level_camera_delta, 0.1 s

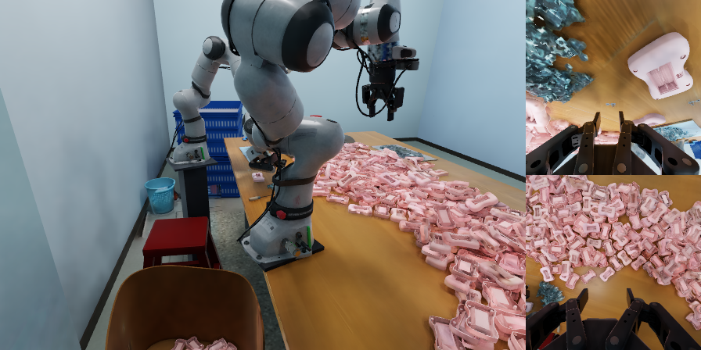R 384 168 955, 15 98 9, 48 1 -88, 70. L 74 492 1345, 33 74 58, -87 0 49, 36. Camera 527, 0 36 93, 100 0 0

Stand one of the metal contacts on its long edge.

R499500500500500499501 L499496502500500500499
